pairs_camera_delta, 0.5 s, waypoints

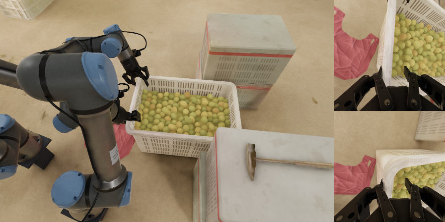R -130 -133 1061, 38 74 55, 92 -22 -33, 57. L -155 47 929, 38 26 89, 92 -23 -32, 57. Camera 1073, 0 -57 -82

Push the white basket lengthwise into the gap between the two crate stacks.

R: position x=+10 y=-4 z=-7 rotation rx=+0.1 ry=+0.5 rz=-0.3 grip=-1 | L: position x=+6 y=-5 z=-7 rotation rx=+0.1 ry=+0.8 rz=-0.5 grip=-1
